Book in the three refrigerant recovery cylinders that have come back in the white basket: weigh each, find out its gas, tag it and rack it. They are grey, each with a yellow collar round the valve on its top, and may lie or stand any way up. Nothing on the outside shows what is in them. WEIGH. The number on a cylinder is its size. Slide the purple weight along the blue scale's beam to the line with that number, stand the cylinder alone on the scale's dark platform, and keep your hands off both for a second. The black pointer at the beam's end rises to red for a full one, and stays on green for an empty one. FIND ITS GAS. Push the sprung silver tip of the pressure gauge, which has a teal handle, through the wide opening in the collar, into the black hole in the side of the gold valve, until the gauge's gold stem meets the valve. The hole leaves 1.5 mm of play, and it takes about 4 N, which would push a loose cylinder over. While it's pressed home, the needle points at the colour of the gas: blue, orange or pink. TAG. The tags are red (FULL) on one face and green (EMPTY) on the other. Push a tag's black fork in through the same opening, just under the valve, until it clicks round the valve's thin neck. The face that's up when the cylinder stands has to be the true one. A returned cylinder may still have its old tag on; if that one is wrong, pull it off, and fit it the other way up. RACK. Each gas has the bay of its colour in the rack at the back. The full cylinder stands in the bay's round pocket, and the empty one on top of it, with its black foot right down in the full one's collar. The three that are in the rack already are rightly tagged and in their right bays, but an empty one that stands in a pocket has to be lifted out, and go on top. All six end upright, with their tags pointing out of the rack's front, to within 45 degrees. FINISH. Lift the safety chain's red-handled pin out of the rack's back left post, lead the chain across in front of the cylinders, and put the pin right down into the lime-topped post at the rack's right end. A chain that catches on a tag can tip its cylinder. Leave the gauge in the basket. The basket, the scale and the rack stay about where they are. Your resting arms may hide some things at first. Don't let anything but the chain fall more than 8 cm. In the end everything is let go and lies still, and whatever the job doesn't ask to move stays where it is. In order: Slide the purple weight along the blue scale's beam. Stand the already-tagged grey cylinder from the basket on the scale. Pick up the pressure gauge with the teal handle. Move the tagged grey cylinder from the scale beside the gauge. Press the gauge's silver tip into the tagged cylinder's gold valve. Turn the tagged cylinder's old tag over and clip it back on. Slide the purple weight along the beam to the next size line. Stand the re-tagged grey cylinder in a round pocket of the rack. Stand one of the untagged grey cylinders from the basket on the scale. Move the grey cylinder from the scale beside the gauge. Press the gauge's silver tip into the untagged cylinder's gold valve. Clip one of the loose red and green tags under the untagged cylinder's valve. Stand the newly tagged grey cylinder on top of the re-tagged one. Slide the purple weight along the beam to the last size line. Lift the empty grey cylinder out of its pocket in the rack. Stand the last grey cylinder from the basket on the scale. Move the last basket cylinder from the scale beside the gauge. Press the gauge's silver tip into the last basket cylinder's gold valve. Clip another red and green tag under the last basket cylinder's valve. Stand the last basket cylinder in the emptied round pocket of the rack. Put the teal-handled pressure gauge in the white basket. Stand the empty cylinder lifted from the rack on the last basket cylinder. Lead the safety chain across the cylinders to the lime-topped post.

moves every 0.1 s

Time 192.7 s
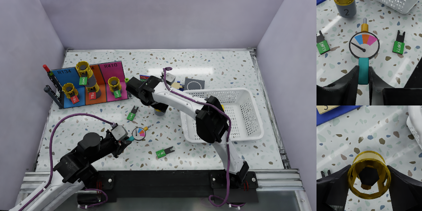C561 R504718377535577554584500445056 L471713329572537558562501422018

R499495500
R498495501
R498495501
R498497501
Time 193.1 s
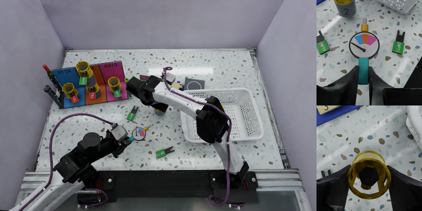C561 R504717377535577554584500445056 L471713329573536558562501422018

R498498501
R498498501
R498499501
R498499501
R498499501
R498499501
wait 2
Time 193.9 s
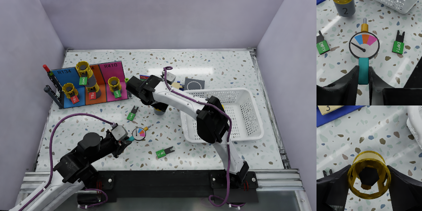C561 R504717377534577554584501445056 L471713329573536558562501422018

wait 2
R499507500
R499512501
R499516501
R500520500
R502522499499500498490
R502520499
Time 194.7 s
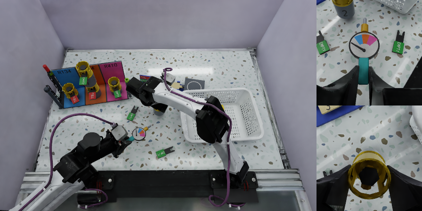C561 R503719378534577555584502445056 L471713329573536558562501422018

R502516499
R502515499
R503515498498500497490
R504515498498500497490
